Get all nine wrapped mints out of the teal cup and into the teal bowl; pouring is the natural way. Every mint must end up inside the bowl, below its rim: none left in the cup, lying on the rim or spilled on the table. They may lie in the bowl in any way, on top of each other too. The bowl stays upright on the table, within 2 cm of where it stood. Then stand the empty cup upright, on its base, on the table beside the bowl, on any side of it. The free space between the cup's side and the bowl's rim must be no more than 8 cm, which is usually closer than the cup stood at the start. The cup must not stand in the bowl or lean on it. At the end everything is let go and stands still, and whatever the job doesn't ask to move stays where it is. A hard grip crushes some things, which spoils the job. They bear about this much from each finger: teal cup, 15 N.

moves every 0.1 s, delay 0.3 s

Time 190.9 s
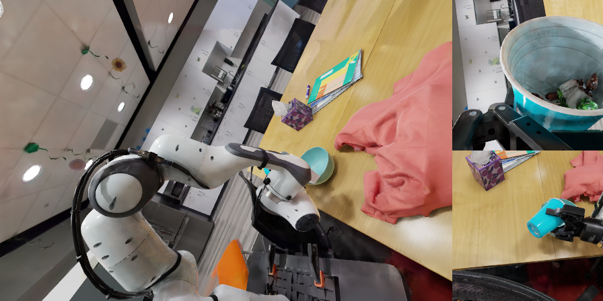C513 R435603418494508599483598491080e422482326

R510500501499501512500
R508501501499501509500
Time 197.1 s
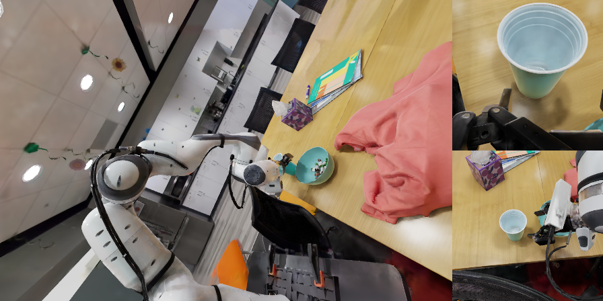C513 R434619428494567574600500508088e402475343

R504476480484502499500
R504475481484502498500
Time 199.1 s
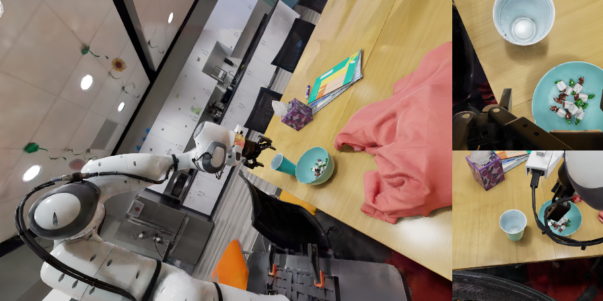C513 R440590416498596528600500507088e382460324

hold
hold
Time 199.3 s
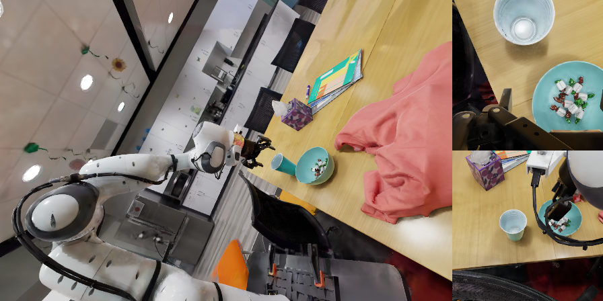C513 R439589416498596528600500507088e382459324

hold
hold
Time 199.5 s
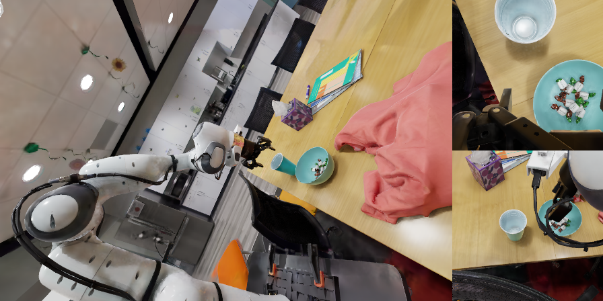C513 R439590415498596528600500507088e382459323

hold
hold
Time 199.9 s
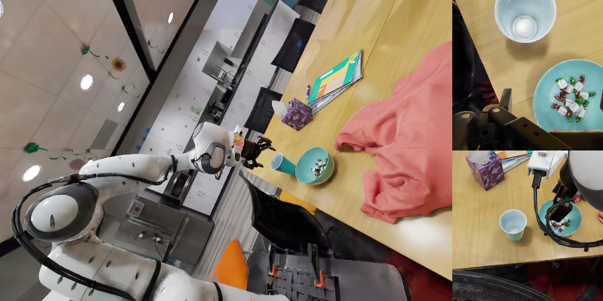C513 R439590415498596528600500506088e382459323

hold
hold
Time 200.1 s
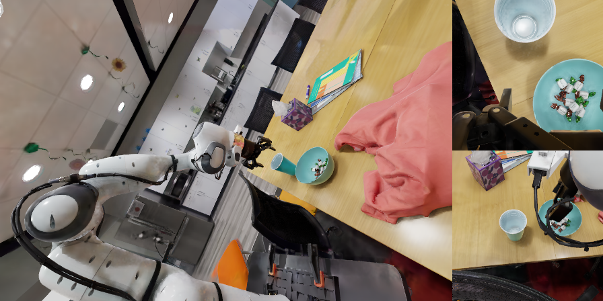C513 R439590415498596528600500506088e382459323

hold
hold
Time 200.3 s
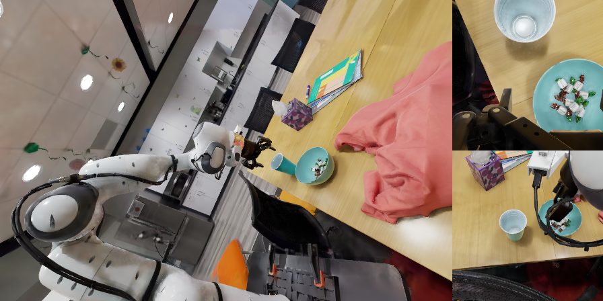C513 R439590415498596528600500506088e382459323

hold
hold
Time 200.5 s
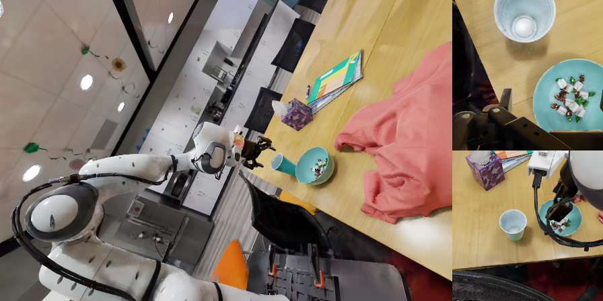C513 R439590415498596528600500506088e382459323

hold
hold
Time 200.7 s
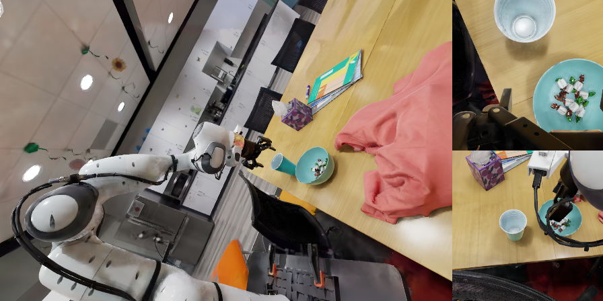C513 R439590415498596528600500506088e382459323

done
